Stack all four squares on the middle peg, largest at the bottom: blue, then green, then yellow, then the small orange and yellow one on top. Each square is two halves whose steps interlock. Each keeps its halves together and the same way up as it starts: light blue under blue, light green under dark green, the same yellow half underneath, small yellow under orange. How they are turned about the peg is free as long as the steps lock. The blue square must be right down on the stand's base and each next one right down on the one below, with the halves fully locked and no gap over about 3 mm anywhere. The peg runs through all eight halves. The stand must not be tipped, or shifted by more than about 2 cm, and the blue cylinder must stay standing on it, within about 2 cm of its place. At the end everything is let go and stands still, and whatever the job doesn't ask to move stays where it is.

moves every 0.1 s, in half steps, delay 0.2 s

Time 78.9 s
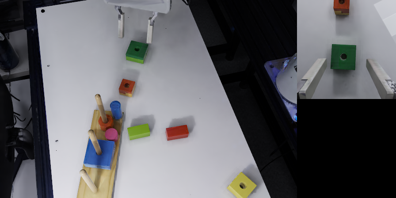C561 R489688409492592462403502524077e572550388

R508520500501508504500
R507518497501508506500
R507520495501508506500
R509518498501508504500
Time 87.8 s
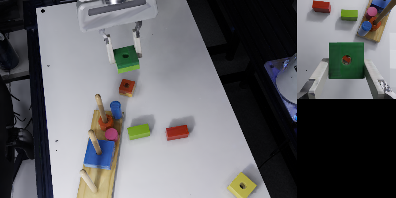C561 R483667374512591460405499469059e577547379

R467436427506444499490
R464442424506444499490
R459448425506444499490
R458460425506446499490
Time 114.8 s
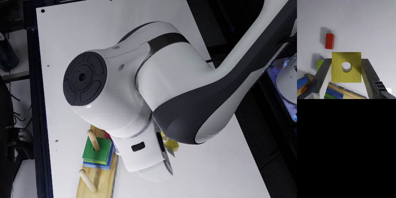C561 R507659313534593513525504403049e579547361

R412480492492528490490
R426486490494522490490
R422486491494522490490
R418486490494524492490
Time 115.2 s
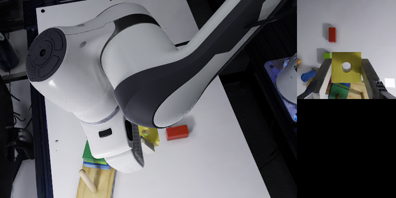C561 R497655315535593509515503401049e573550362

R410482492492526492490
R425490489492522492490
R422492491492520492490
R422498491492520492490
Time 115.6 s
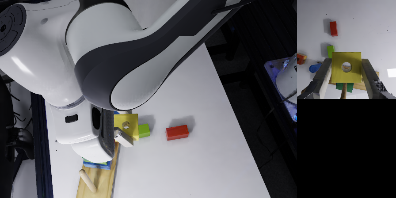C561 R487650317536593505505503400049e568554362

R425500489492520492490
R431502488492516492490
R439512488494512492490
R448520486494510492490
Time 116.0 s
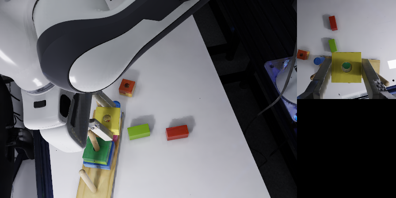C561 R478646319536593501496503400049e562558362

R455526484494508492490
R460528485494506492490
R466528486493504494490
R474530486495504495490
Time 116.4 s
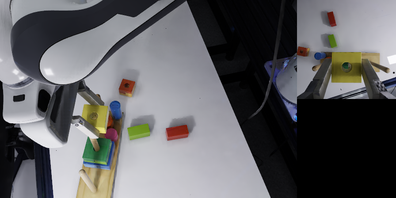C561 R472646319537593499492502400049e557563362

R481532485495502495490
R485534486495502495490
R487532487495502495490
R487528487497502495490
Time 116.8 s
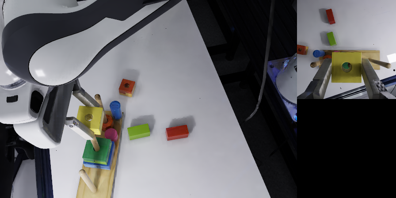C561 R469648319538593498491502400049e554566362

R487524487
R487520487
R489520487
R489520487
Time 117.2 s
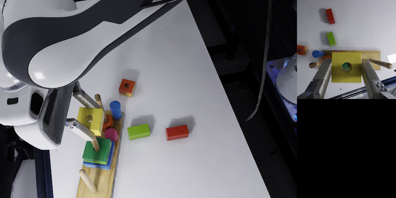C561 R469649319538592498491502400049e553567362

R490518488
R492512488
R494504490
R497496495
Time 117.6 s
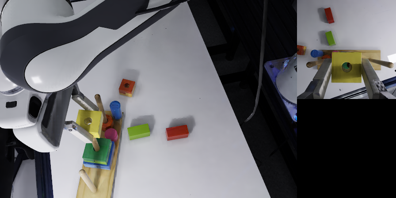C561 R468652319539592497490501400049e552569361

R500490498
R502490500
R503494503
R503498503
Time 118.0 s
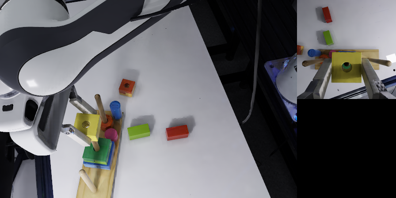C561 R467652317540592496490500401049e551571360

R505500503
R505500503
R505500503
R505500503
R505500503
R505500503
R505500503
R505498503
R503498503
hold
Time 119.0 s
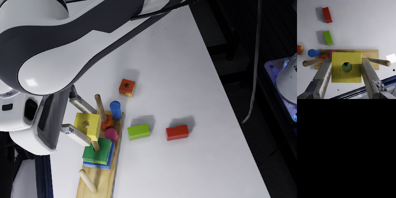C561 R468652318540592496490500401049e551571360

hold
hold
R496502499
R496504499
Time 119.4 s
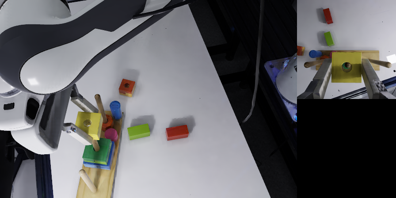C561 R468651318540592497490501400049e551570360

R494504499
R497502497
hold
hold
hold
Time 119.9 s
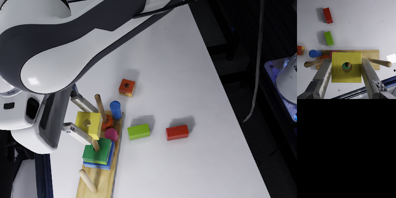C561 R468652318540592497490501401049e551570361

R498504498
R497508495
R497512495
R497516495
R497516495
R497512495
R495510495
R495508495
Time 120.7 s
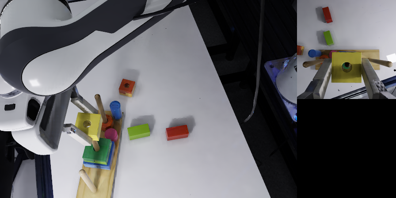C561 R468653318539592497490501401049e551570361

R495508495
R495508495
R495506495
R495506497
R495502497
R495500497
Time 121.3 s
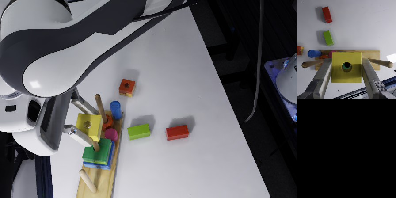C561 R468654318540592497490501401049e551570361

R494496499
R494496499
R496496501
R500498502
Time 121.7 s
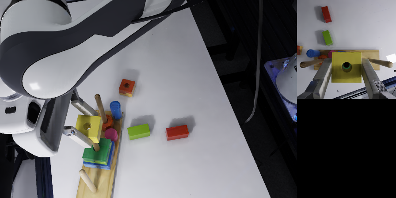C561 R468654317540592496490500401049e551571360

hold
R503500503
R503500503
R503500503
